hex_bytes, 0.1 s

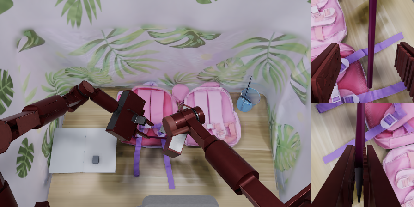R 48 950 275, -21 98 7, 35 0 94, 5. L -33 956 312, 63 75 -22, -33 0 -94, 44. Camera 1228, -1 92 40, 100 1 0

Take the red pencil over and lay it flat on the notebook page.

800800800800800800FBE80C80288B800800800849
